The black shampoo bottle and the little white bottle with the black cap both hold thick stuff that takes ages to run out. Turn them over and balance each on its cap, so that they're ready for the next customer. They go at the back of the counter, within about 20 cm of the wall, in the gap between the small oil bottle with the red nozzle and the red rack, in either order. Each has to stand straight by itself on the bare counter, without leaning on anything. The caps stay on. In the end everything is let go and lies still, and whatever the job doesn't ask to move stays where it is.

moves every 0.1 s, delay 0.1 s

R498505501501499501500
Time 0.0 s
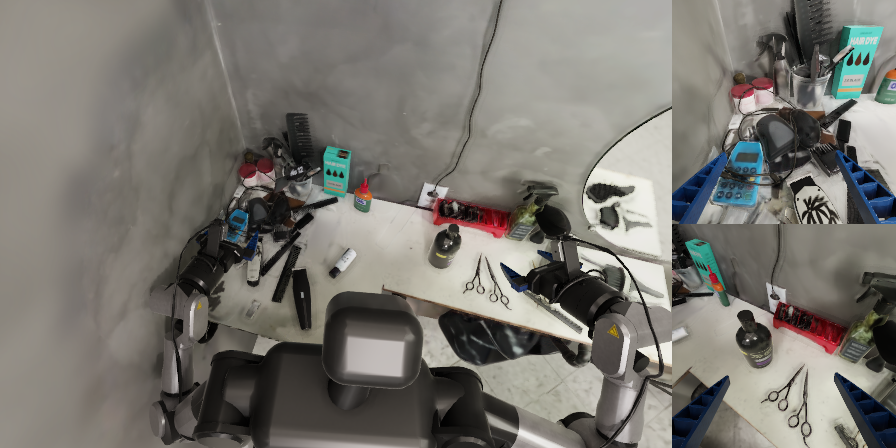C559 R612708350473557577595500533101e625711249 L435740390532526591595500467101e412756272

R495511503502497501500
R489524506504494503500e494511486
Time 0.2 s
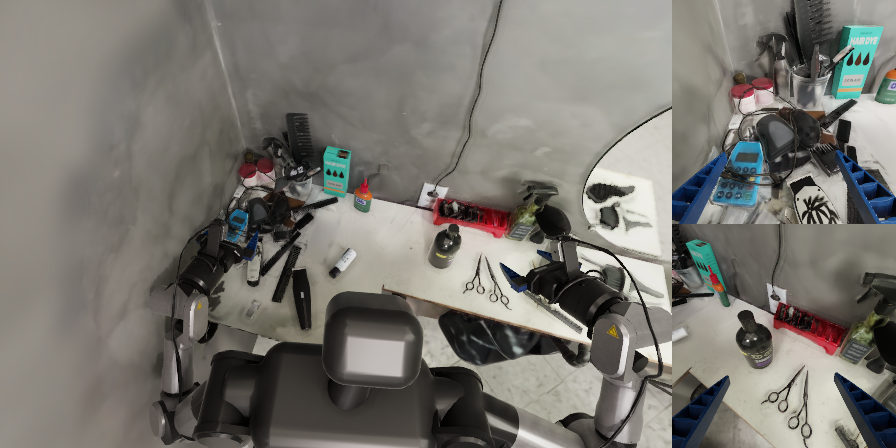C559 R612709350472556578594500534101e625712249 L435740390532526591595500467101e412756272

R485532508506492504500e491517484
R484546507505491505500
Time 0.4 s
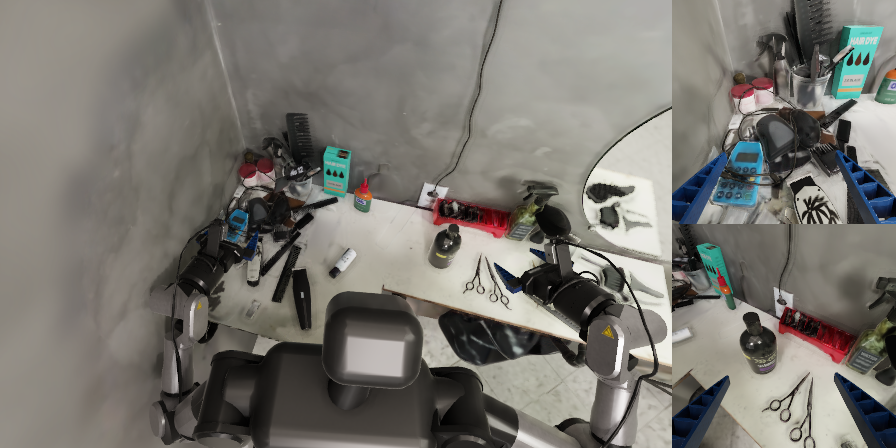C559 R609713352467552579592499539101e623715247 L435740390532526591595500467101e412756272

R480548509507489506500
R477547512508489507500
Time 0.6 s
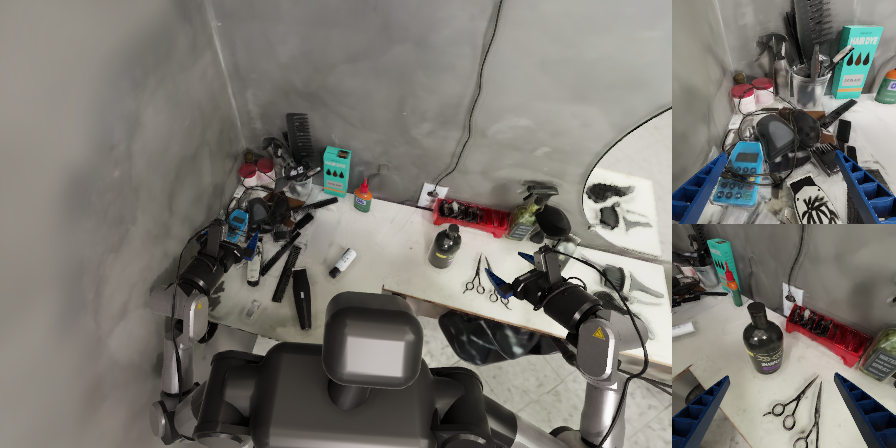C559 R606723354460548578589499545101e621721245 L435740390532526591595500467101e412756272

R477545515508490507500
R477537517506492506500
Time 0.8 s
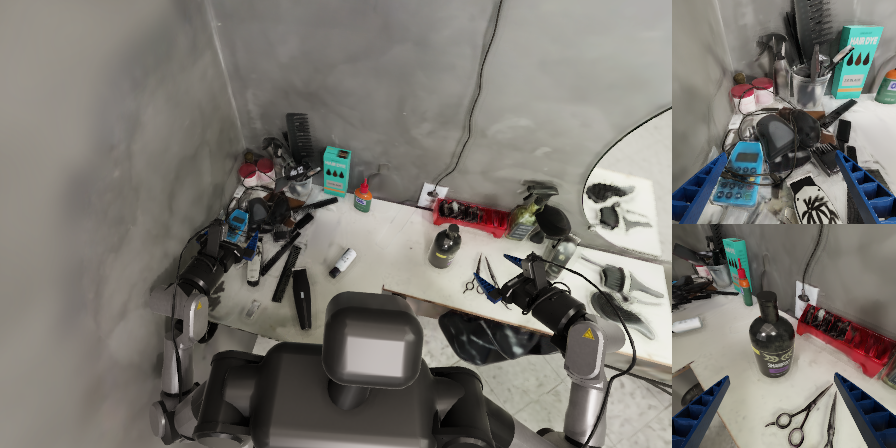C559 R602732357453541578585499552101e618729246 L435740390532526591595500467101e412756272

R478529518504494505500
R484517516503497502500
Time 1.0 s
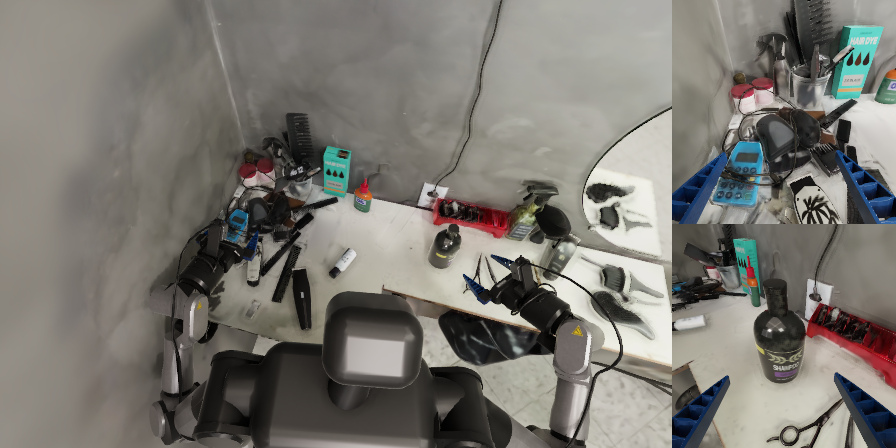C559 R598739360447536577582500557101e615734248 L435740390532526591595500467101e412756272

R489510512
R494503507
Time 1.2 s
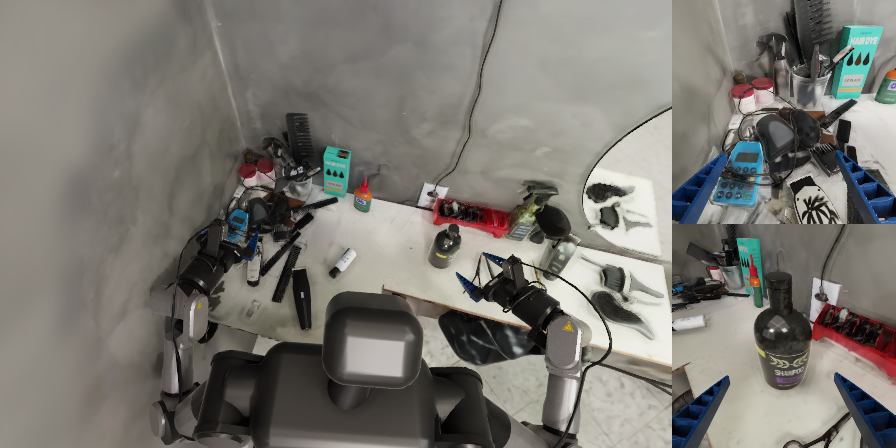C559 R595742363446535576581500558101e614737250 L435740390532526591595500467101e412756272

R497501502
hold
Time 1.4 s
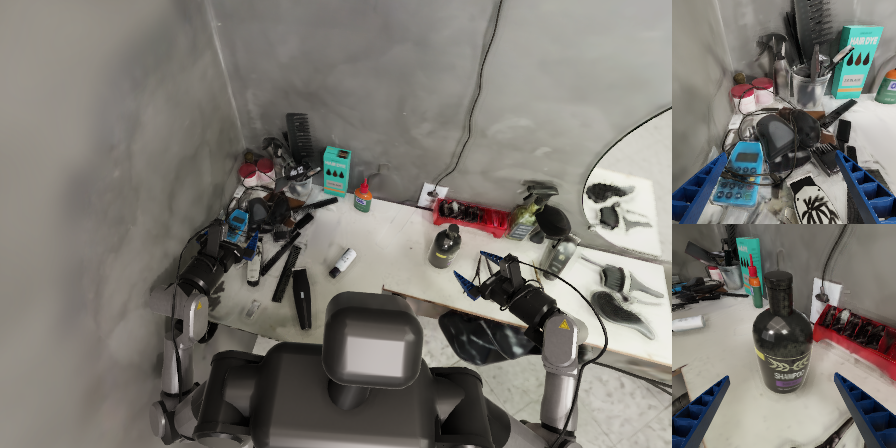C559 R594743364446534576581500558101e614737251 L435740390532526591595500467101e412756272

hold
R497504504
R495507507
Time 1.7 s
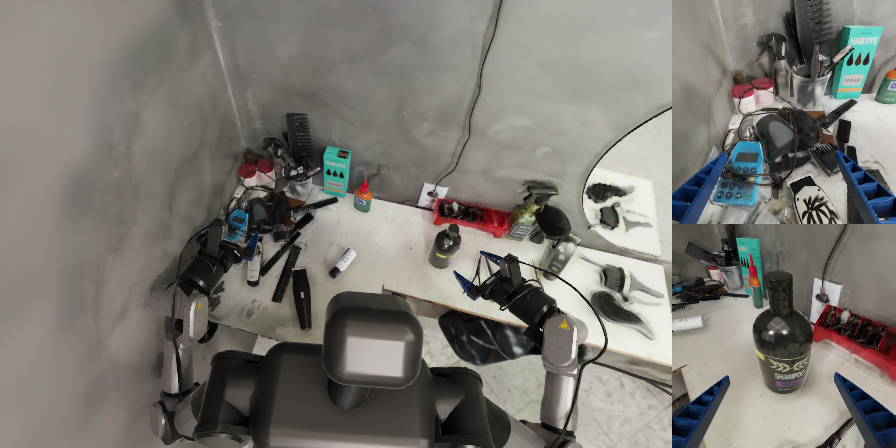C559 R594743365446534577581500558101e614737251 L435740390532526591595500467101e412756272

R489512516
R485515523
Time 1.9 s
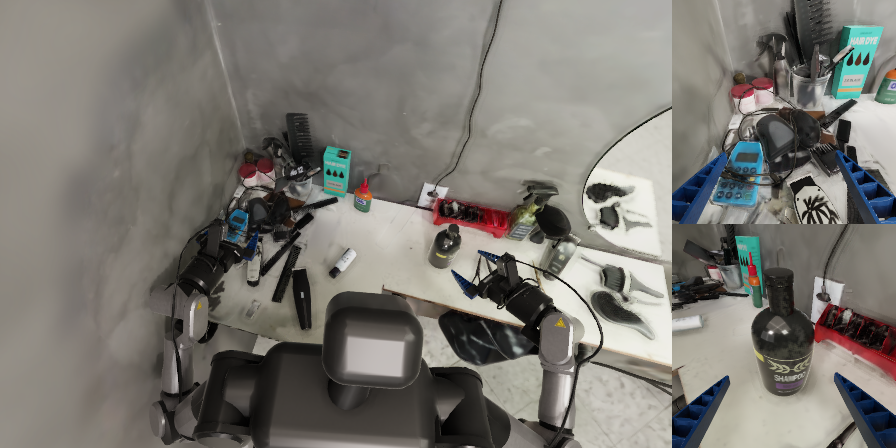C559 R593745367446535577581499558101e614738252 L435740390532526591595500467101e412756272

R478516528
R475516531
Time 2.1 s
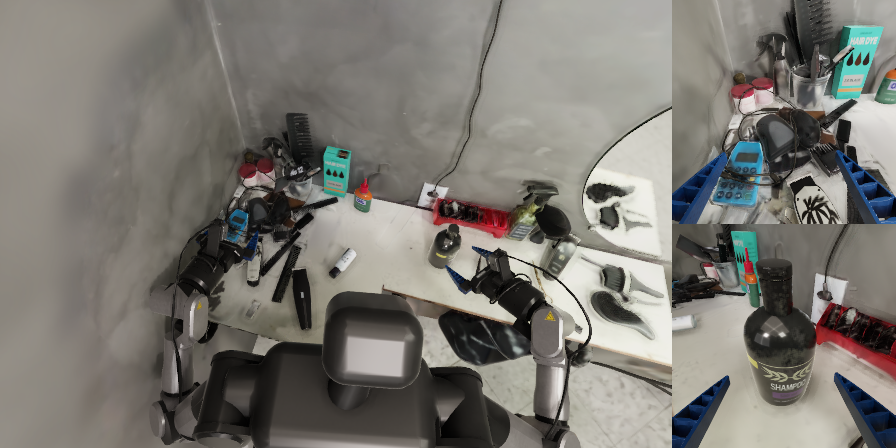C559 R590748372446535577582499558101e614739256 L435740390532526591595500467101e412756272

R476513527
R480510523
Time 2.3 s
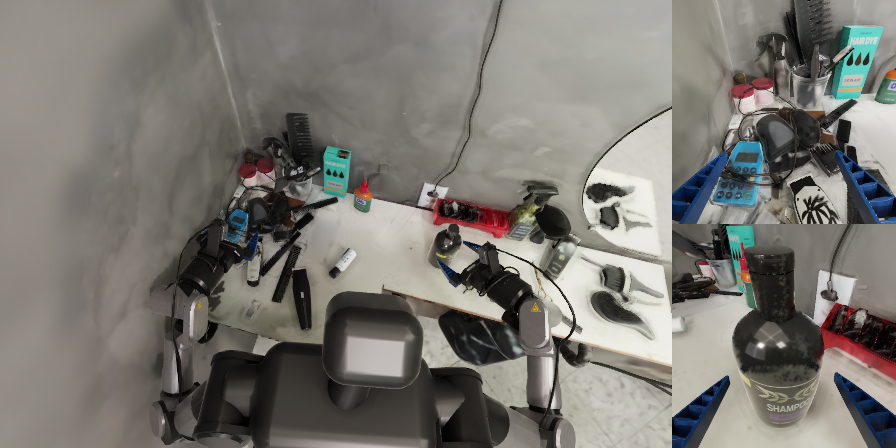C559 R585751378446535577582499558101e614741261 L435740390532526591595500467101e412756272

R487506515
R492503508
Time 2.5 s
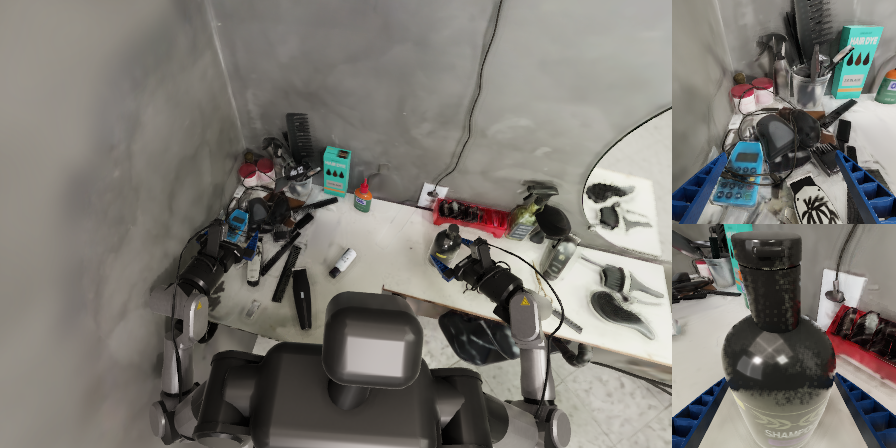C559 R582753382446534577581499558101e613742264 L435740390532526591595500467101e412756272

R497501503500500500460
R499501501500500500460
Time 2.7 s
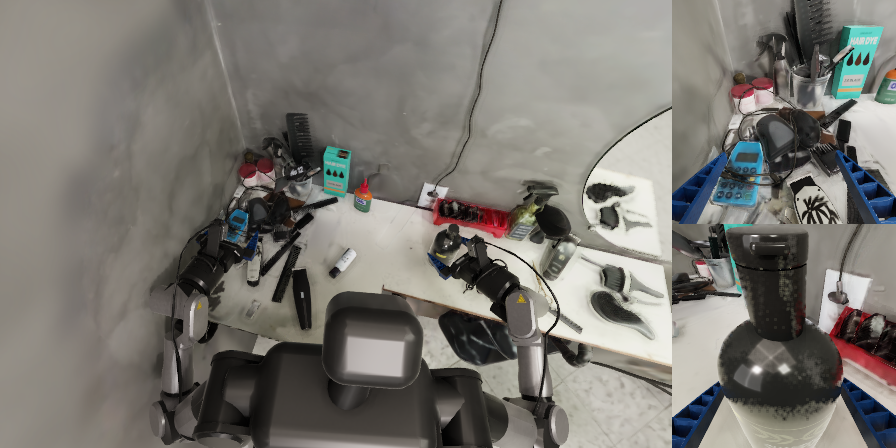C559 R581753383445534576581499558094e613742266 L435740390532526591595500467101e412756272

R500500501500500501460
R500500501500500501460
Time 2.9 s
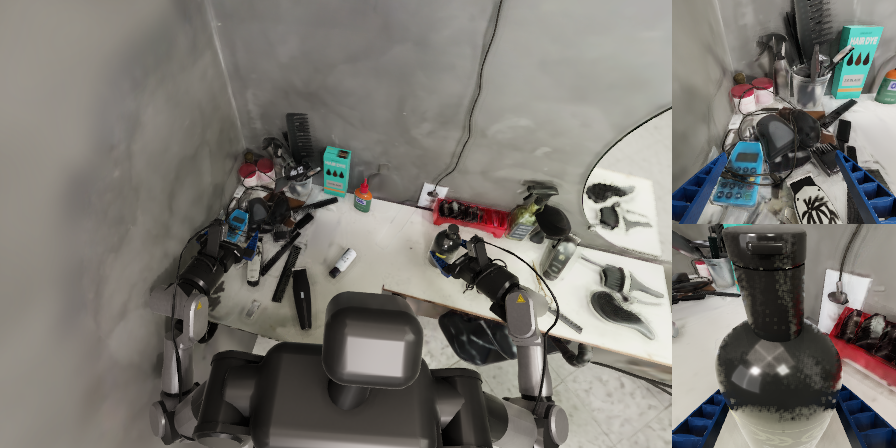C559 R581753383446534577581499558082e613742266 L435740390532526591595500467101e412756272

R500500500500500500460
R500500500500500500460
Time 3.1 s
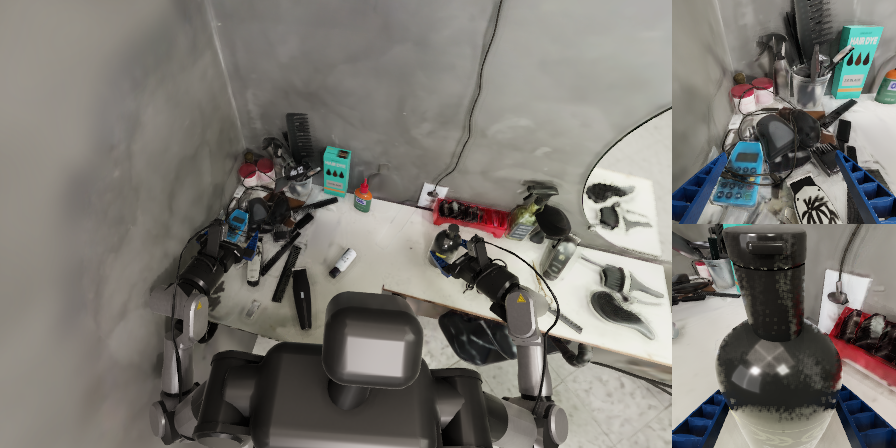C559 R581753384445534577581500558082e613742266 L435740390532526591595500467101e412756272

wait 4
R499498499500500499490
R499495499500499498490
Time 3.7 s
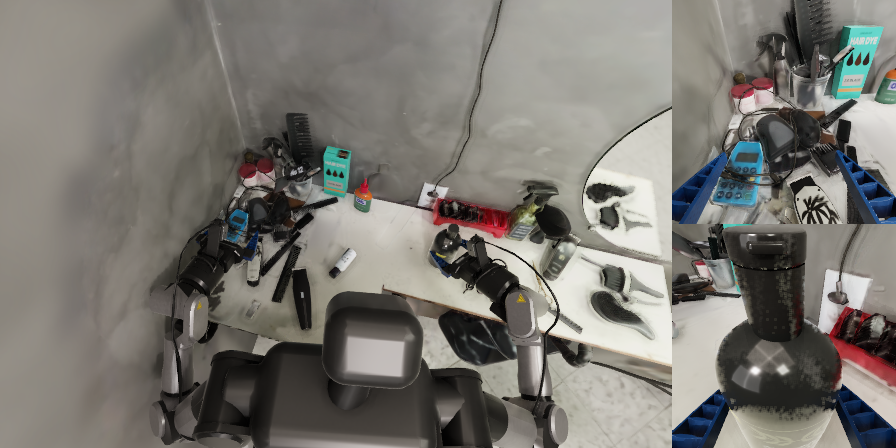C559 R581753384446534577581500558082e613742266 L435740390532526591595500467101e412756272

R496489498501499491490
R494483498502498484490
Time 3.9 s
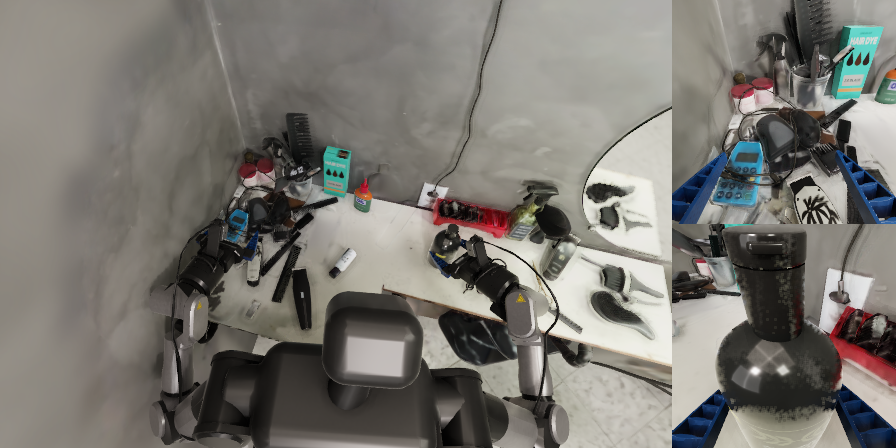C559 R581753383446537576581498558082e614741266 L435740390532526591595500467101e412756272

R489481498503496476490
R488484500503495470490
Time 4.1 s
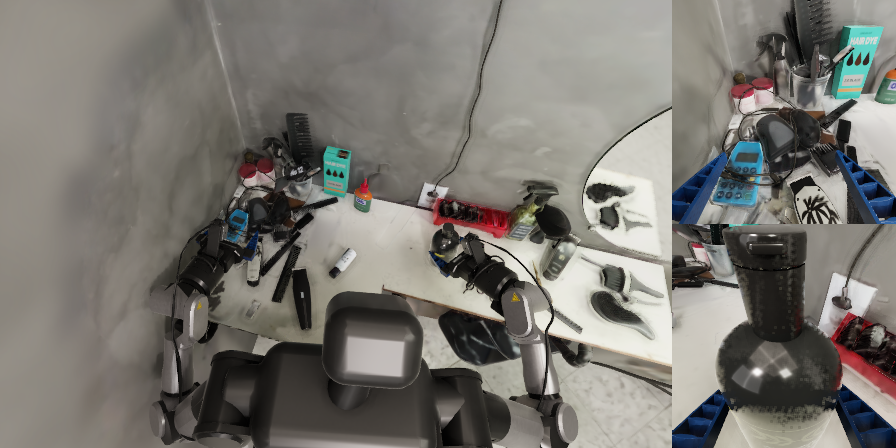C559 R580751383451543575580487559082e617737267 L435740390532526591595500467101e412756272

R484486501502492467490
R484489501501491467490
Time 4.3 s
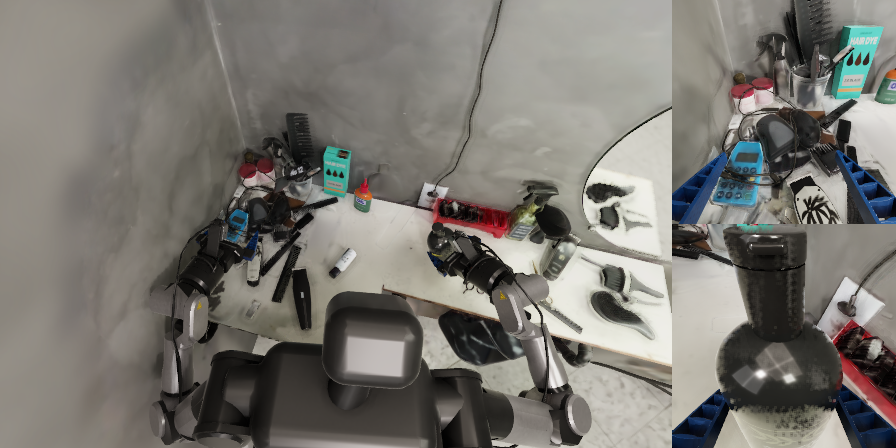C559 R578749382459554573573471562082e621730270 L435740390532526591595500467101e412756272

R485492502501489467490
R485494502500488468490
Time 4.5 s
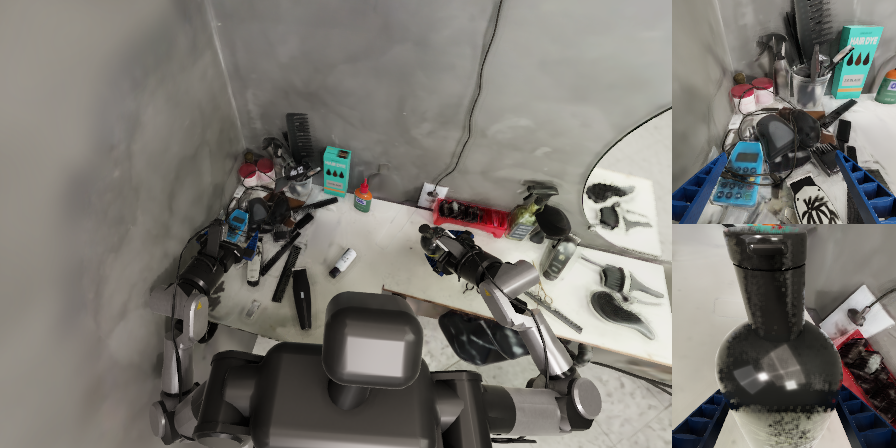C559 R575749382468564570560456567082e623722277 L435740390532526591595500467101e412756272

R485497502497488469490
R485498503496487469490
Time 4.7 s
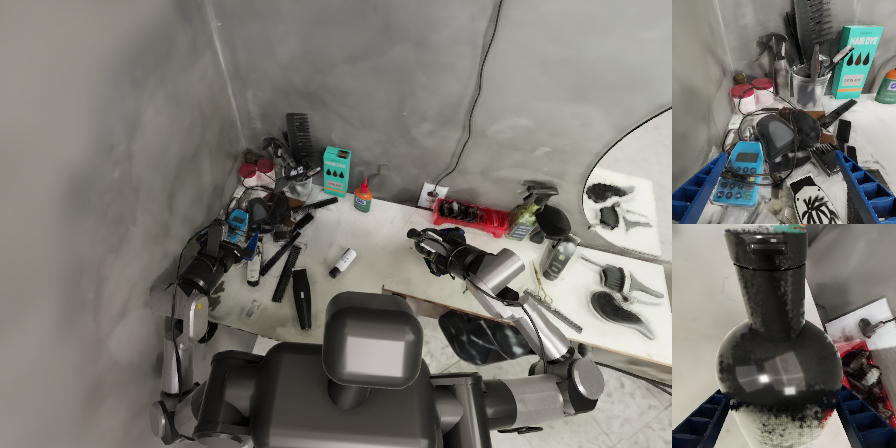C559 R573750382478573565543447573082e623717286 L435740390532526591595500467101e412756272

R484499505495485470490
R483501505494484472490e476478549
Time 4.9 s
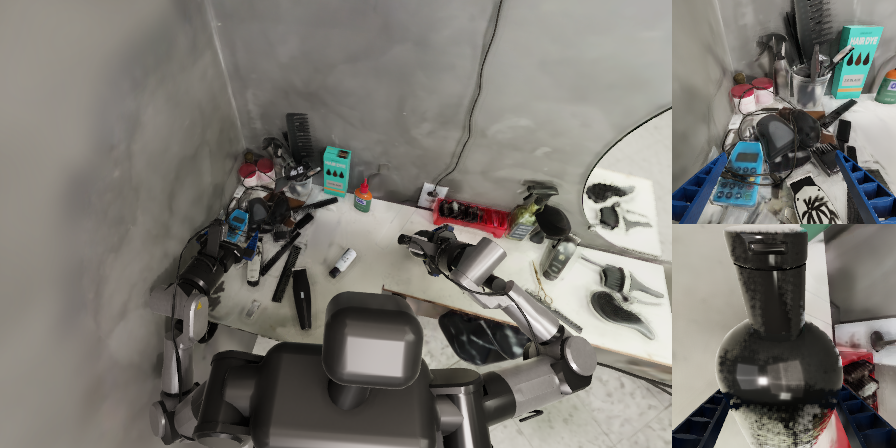C559 R571751381490580559523445580082e621713296 L435740390532526591595500467101e412756272

R483504505492484473490e475463545
R487506504491484473490
